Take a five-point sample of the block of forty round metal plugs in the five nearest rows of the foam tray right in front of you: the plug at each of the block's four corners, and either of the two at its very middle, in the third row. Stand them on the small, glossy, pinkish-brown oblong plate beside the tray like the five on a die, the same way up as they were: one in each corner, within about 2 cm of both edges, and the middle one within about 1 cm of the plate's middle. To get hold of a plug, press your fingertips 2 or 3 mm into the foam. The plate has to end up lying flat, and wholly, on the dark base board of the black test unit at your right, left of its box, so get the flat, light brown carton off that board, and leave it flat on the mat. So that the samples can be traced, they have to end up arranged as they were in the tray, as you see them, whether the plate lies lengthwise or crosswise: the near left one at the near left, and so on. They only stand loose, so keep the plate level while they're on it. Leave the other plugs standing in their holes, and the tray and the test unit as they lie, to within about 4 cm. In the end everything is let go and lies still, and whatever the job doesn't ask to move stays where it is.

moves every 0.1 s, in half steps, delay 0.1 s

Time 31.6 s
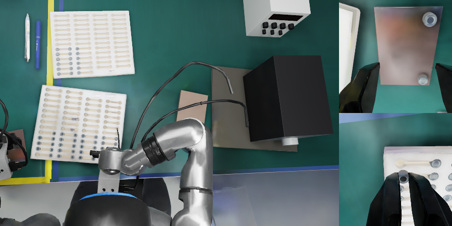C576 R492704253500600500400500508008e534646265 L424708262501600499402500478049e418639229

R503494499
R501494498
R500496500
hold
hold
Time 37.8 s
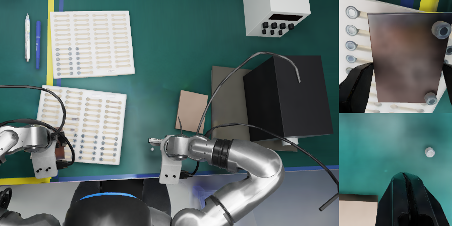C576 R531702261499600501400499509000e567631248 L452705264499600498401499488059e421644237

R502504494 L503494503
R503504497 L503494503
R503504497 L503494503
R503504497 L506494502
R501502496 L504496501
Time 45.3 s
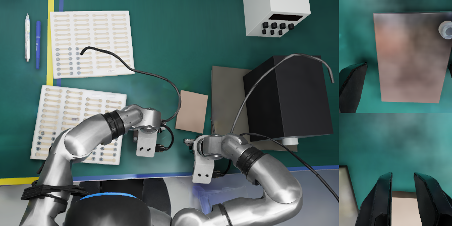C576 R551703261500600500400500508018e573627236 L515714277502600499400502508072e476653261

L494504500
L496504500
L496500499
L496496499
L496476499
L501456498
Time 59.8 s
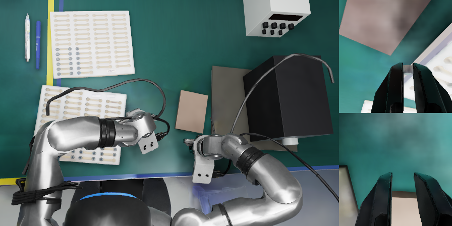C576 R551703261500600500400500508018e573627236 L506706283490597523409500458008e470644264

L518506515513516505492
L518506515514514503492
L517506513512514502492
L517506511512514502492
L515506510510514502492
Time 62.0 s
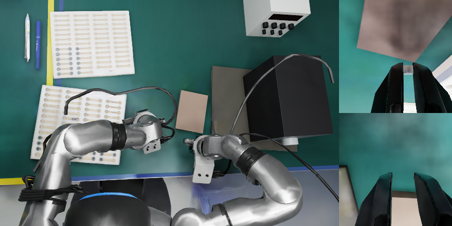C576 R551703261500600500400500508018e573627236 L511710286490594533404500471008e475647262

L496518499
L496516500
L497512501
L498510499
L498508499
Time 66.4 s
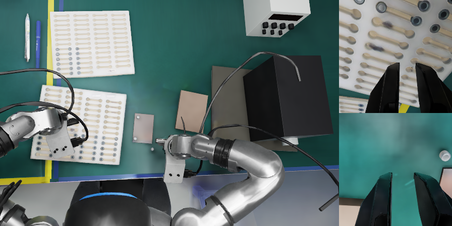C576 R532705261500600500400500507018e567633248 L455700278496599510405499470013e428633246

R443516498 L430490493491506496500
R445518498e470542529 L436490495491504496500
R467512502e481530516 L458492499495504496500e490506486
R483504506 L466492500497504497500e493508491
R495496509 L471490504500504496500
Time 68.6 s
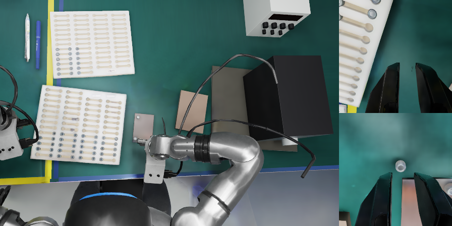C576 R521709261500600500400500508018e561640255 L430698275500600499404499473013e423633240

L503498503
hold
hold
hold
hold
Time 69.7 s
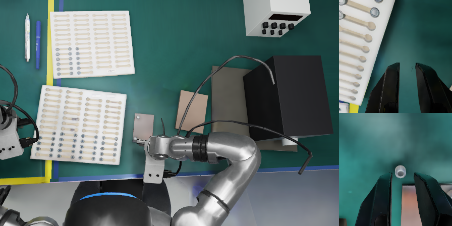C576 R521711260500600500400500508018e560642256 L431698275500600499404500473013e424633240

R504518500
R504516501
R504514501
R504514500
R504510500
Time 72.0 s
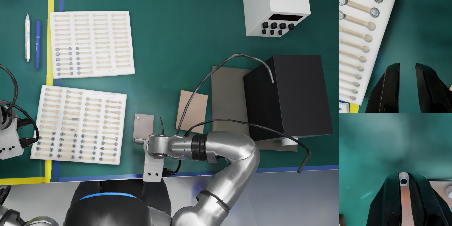C576 R520711262500600501400500507008e559641256 L431698275500600499404500473013e424633240

R497496520
R497498520
R497500518
R495500518
R496500516
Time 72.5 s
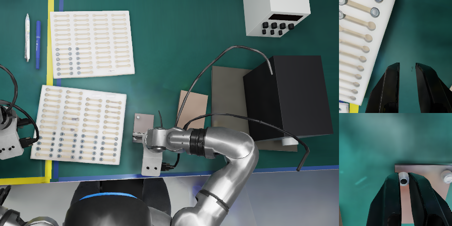C576 R519709266501600500400501507008e558640257 L431698275500600499404500473013e424633240

R495500518
R495500513
R497500507
R499498504
R499498504
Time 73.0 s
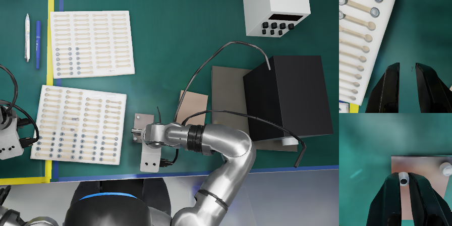C576 R518710268501600500400501507008e557640258 L431698275500600499404500473013e424633240

hold
hold
hold
hold
hold
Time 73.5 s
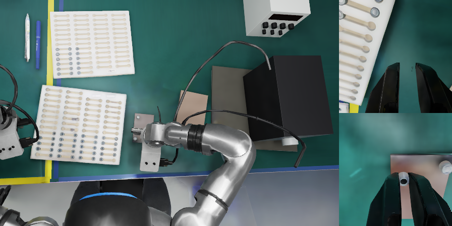C576 R518709268500600500400500507008e557640258 L431698275500600499404500473013e424633240

R500512500
R499522497
R501524496
R506520500
R506514502
R504512500
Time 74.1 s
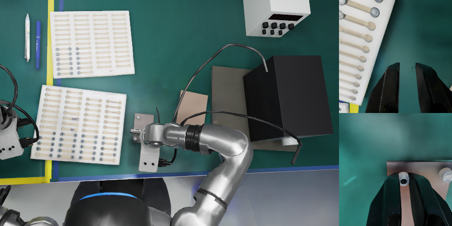C576 R518712268500600500400500508008e556642259 L431698275500600499404500473013e424633240

R504510500
R504508500
R504506500501500498514
R505504498501500498508
R505504498501500498506
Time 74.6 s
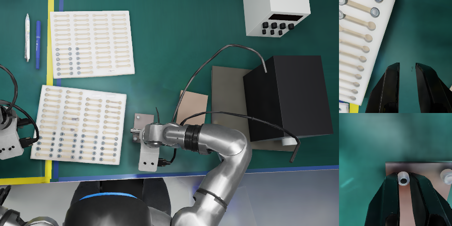C576 R517713268499600500400499508013e556643259 L431698275500600499404500473013e424633240

R508504497
R507504498
R507504498
R505488498
R505472498
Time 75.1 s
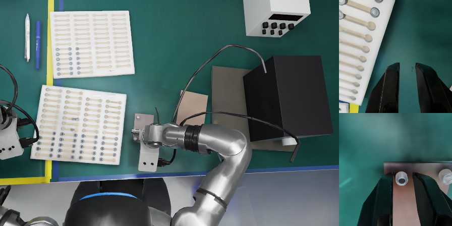C576 R517713268499600501400499507016e555642259 L431698275500600499404500473013e424633240

R486454497
R456442498
R430460499
R420480497
R423494500
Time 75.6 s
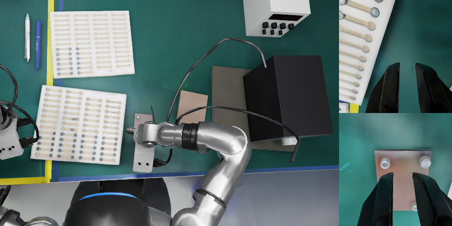C576 R510706267501600499400501505016e552640261 L431698275500600499404500473013e424633240

R451494509
R459494508
R461496507
R457494505
R464494505
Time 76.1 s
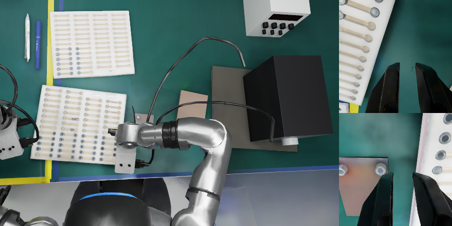C576 R501707267501600500400501507016e544643264 L431698275500600499404500473013e424633240

R470492506e481510504
R473494504e484510502
R472494506
R472494506
R474494507
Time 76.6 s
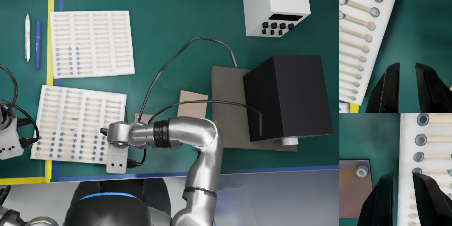C576 R497707267502600499400502507016e540645265 L431698275500600499404500473013e424633240

R478492507
R483492506
R488492504
R490492505
R490492505
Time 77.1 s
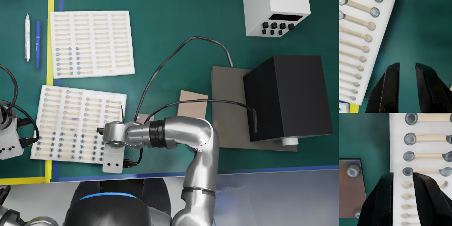C576 R495707268502600500400502508016e538645265 L431698275500600499404500473013e424633240

R490492503
R490494503
R493496502
R496498500
hold
hold
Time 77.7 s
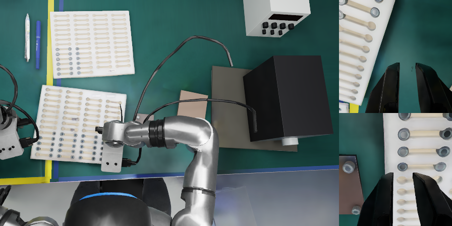C576 R494706268500600501400500508016e538645265 L431698275500600499404500473013e424633240

hold
R500510500
R500522500
R500526500
R504524501
R504516501
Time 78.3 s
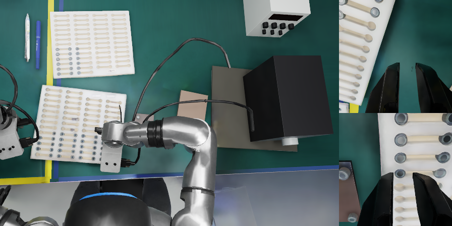C576 R493709268500600500400500508016e537646265 L431698275500600499404500473013e424633240

R504514501
R504512500
R504510500
R504506500
R504506501
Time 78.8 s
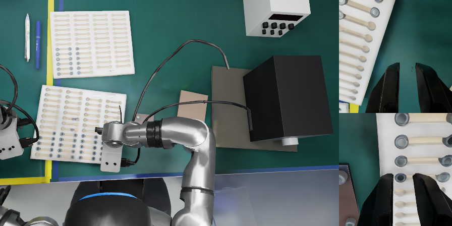C576 R493710268500600500400500508016e537647265 L431698275500600499404500473013e424633240

R504506500501500498483
R504506500501500498483
R500504500499500502492
R500504500499500502492
R500504500499500502492
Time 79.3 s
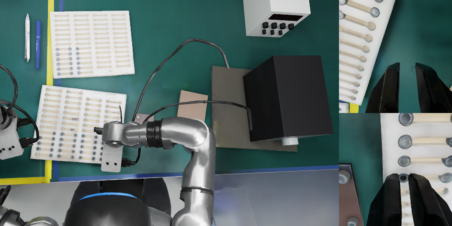C576 R494710268501600500400501508008e537647265 L431698275500600499404500473013e424633240

R500496500
R498490499
R498478499
R500468500
R524466516
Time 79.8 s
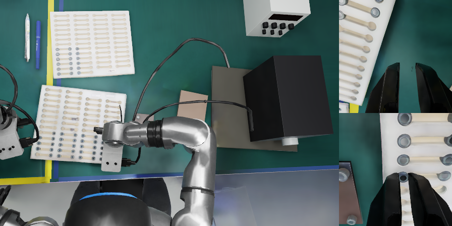C576 R494709268500600500400500508008e538646265 L431698275500600499404500473013e424633240

R551472528
R553480529
R551490528
R554496533
R563498541
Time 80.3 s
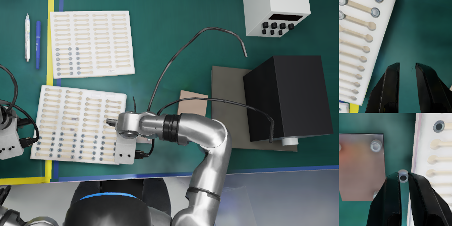C576 R503705274500600500400500508008e545642264 L431698275500600499404500473013e424633240

R547500529
R538504523
R535508520
R539508521
R533506519
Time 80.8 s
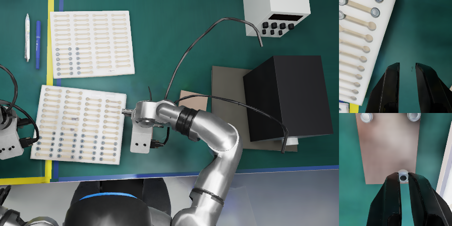C576 R513705281499600499400499508008e550640262 L431698275500600499404500473013e424633240

R528506517
R523504513
R524504511
R522502510
R522504510
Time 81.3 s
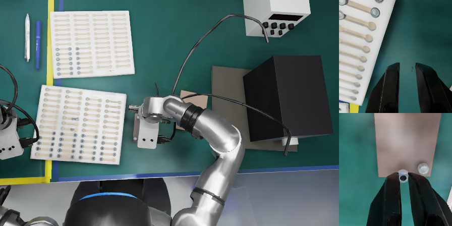C576 R516706283499600499400499507008e551640261 L431698275500600499404500473013e424633240

R520504510
R516502508
R511500504
R509500504
R507498503
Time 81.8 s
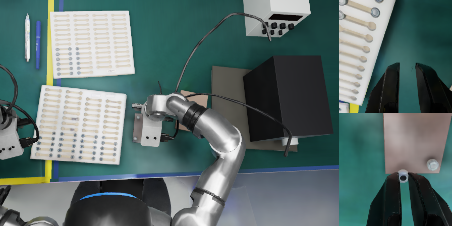C576 R518707284499600499400499507008e551640261 L431698275500600499404500473013e424633240

R507500503
R508500501
R506500502
hold
hold
hold
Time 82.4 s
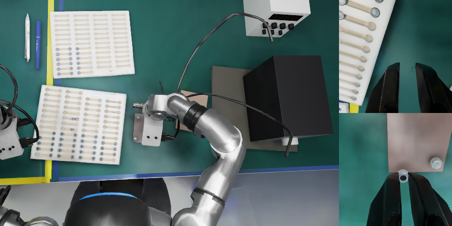C576 R519707284499600499400499508008e551641261 L431698275500600499404500473013e424633240

hold
R502512501
R503524503
R503526503
R501522503
R500516500
R498514499
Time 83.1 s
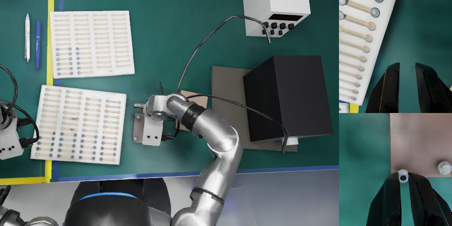C576 R520711285500600499400500508008e551643261 L431698275500600499404500473013e424633240

R498510499
R500510500
R500508500
R499506497
R499504497500500500514
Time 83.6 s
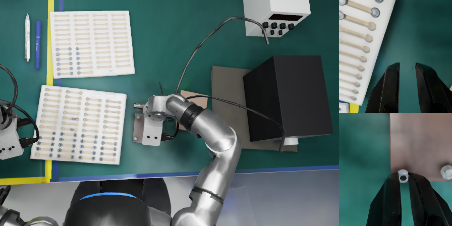C576 R520712285500600499400500508008e550644261 L431698275500600499404500473013e424633240

R499504497500500500508
R501504498500500500506
hold
hold
hold
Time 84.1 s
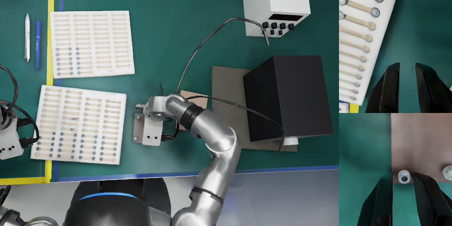C576 R520713285500600500400500508016e550643261 L431698275500600499404500473013e424633240

R498484499
R498468499
R470454489
R443448476
R421464466
R416482462
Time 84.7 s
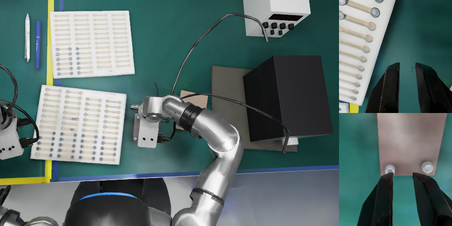C576 R513706282501600500400501507016e549641262 L431698275500600499404500473013e424633240

R417494464
R442494478
R444494479e466518506
R436496476e457520507
R420496467
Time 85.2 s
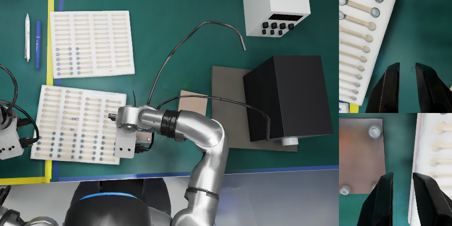C576 R500706276501600499400501507016e542643264 L431698275500600499404500473013e424633240

R445496481
R444494483
R438496478
R425496471
R447496482
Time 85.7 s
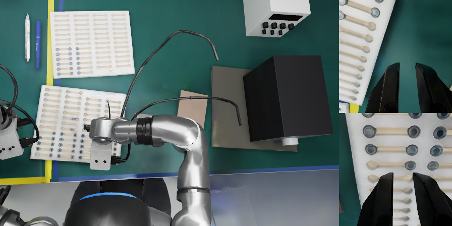C576 R484706268500600500400500505016e529647265 L431698275500600499404500473013e424633240

R457496488
R460496487
R460496487
R466496489
R473496492e472488496
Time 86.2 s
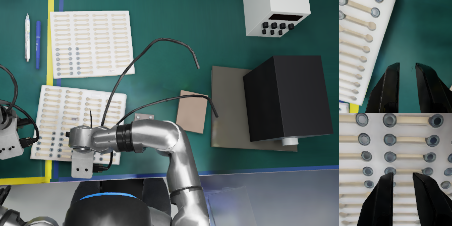C576 R475706265500600500400500507016e520648263 L431698275500600499404500473013e424633240

R479496494e475486497
R484500492
R484502492
R484500492
R483498494
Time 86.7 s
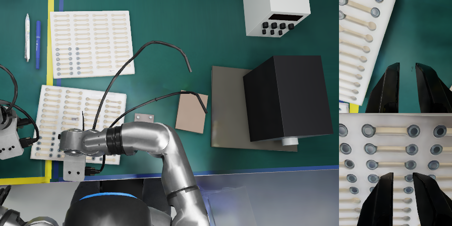C576 R471706263500600500400500507016e516647262 L431698275500600499404500473013e424633240

R487498495
R493496497
R496496500
R496496499
R497496501
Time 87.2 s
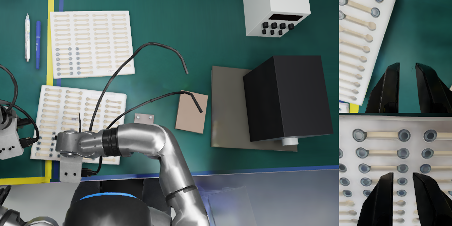C576 R470706262500600500400500507016e514647262 L431698275500600499404500473013e424633240

R496496499
R496498499
hold
hold
hold
hold
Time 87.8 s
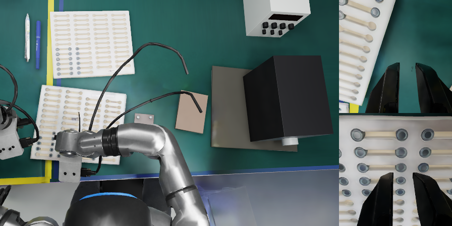C576 R470706262500600500400500508016e514647262 L431698275500600499404500473013e424633240

R500510500
R502522501
R504526501
R506524502
R503516503
R502514501
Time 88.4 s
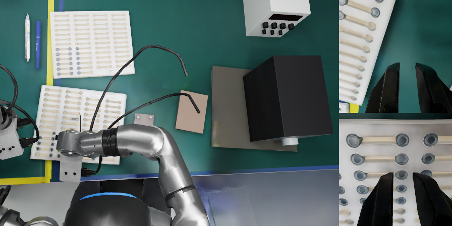C576 R470709262500600499400500508016e514648261 L431698275500600499404500473013e424633240

R502512501
R504510501
R504506501
R504504501
R504506501501498498483
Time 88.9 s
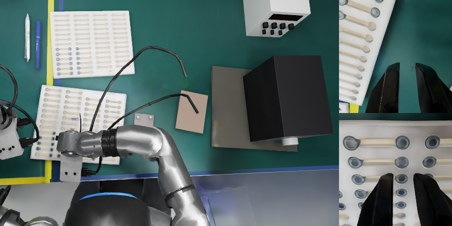C576 R469710262500600499400500508016e513649261 L431698275500600499404500473013e424633240

R504506501501500498483
R501504503502500501492
R501504503502500501492
R500504500502500501492
R501498503
R501490503
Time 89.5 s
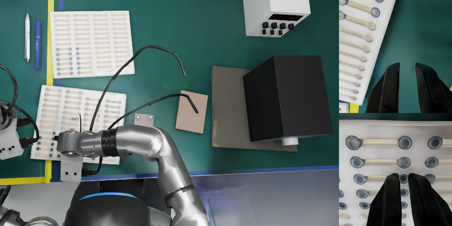C576 R470710262501600499400501508008e514649261 L431698275500600499404500473013e424633240

R501478503
R501468503
R529470509
R554474514
R553482514
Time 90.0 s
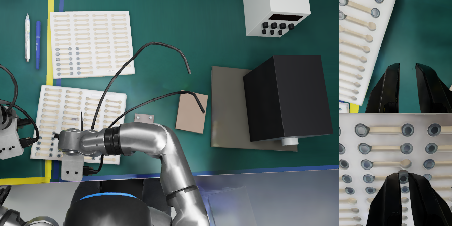C576 R473706265500600501400500509008e517646262 L431698275500600499404500473013e424633240

R551492507
R560498510
R571500516
R572502515
R571502516500494500492
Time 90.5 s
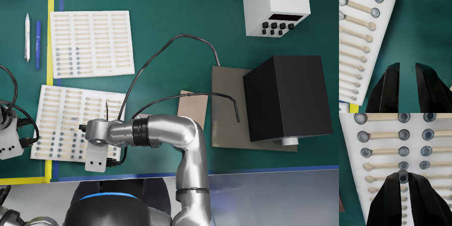C576 R487704269500600500401500510008e531644265 L431698275500600499404500473013e424633240

R570502518
R571504516500494500492
R569504516
R564504516
R543502510
